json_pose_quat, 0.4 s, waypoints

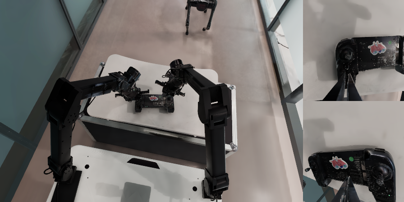R 436 -79 73, 3 40 -91, -13 -91 -40, 0. L 395 57 83, 27 -25 -93, 5 -96 27, 5. Camera -91 -45 904, 50 3 -86, 10 -100 3
{"right": {"position": [0.436, -0.079, 0.073], "rotation": [0.207, -0.976, 0.066, -0.001], "gripper": 0.000}, "left": {"position": [0.395, 0.057, 0.083], "rotation": [0.133, 0.982, 0.042, 0.130], "gripper": 0.005}}

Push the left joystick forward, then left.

{"right": {"position": [0.439, -0.076, 0.047], "rotation": [0.207, -0.976, 0.066, -0.002]}, "left": {"position": [0.402, 0.052, 0.068], "rotation": [0.134, 0.981, 0.044, 0.134], "gripper": 0.004}}
